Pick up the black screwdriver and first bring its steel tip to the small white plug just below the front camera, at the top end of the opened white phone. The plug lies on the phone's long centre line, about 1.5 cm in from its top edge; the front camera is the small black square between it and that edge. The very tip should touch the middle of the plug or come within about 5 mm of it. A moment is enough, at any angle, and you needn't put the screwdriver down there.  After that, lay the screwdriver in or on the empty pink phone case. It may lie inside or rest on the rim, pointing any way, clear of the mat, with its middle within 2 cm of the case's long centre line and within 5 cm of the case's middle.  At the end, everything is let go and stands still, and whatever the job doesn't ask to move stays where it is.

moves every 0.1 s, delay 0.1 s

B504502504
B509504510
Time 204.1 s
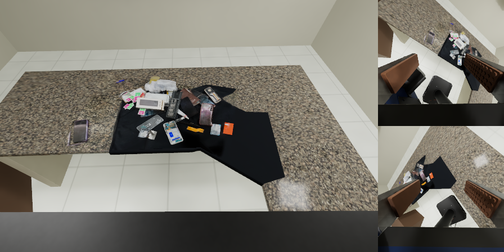C553 R626575310490584554573543447075 L367575310501581559581465547076 E500554

B513506514
B517508515
B518508517
B518508518
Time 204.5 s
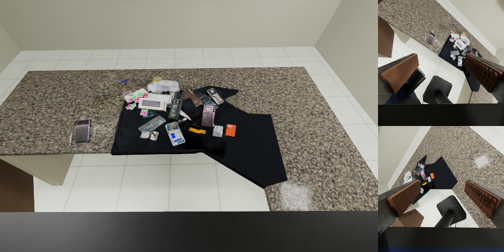C553 R628576309490584554573543447075 L368576310501581559581465547076 E500554

B518508518
B518508518
B518509518
B518509518
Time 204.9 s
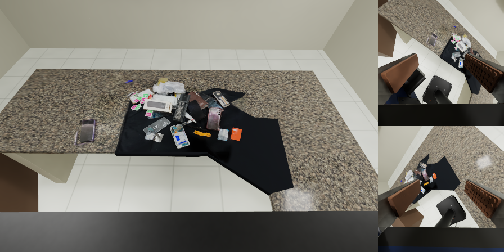C554 R624579306490584554573543446075 L364578307501581559581465547076 E500554

B518509518
B518508518
B518508518
B518508518
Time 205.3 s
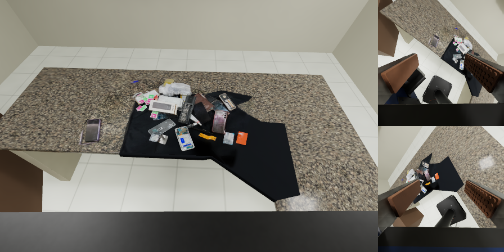C553 R626577307491584554572543446075 L366577310502581558582465546076 E500554

B518508518
B518508518
B518508519
B518508518
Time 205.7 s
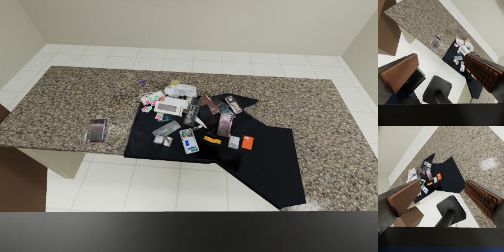C553 R622574307490584554573543447075 L363573306501581559581465547076 E500554

B518508518
B518509518
B518509518
B518509519
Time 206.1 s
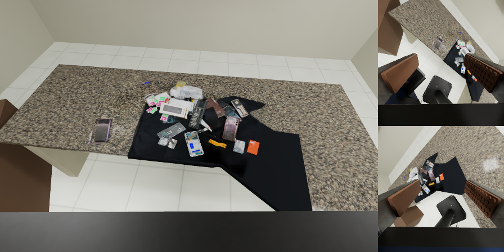C554 R627577309490584554573543447075 L367576308501581559581465547076 E500554

B518508518
B518508518
B518508518
B518508518
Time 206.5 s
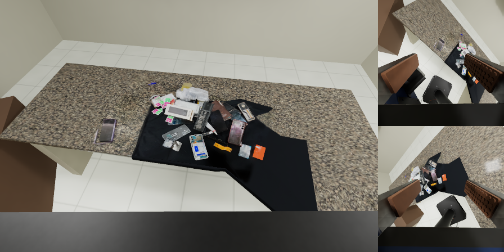C554 R628576309490584554573543447075 L369575308501581559581465547076 E500554

B518508518
B518508519
B518508518
B518508518
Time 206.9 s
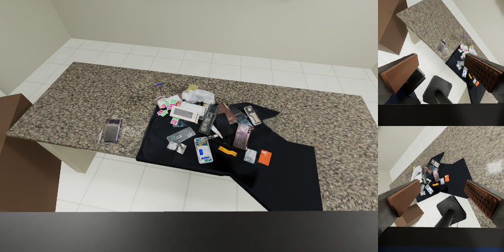C554 R632575307490584554573543447075 L372574308501581559581465547076 E500554

B518508518
B518508518
B518508518
B518508519
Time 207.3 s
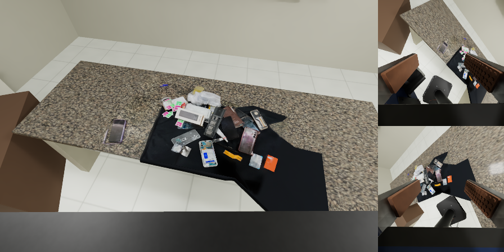C554 R625580309489584553574543447075 L365579307501581559581465548076 E500554

B518508519
B518508519
B518508518
B518508518
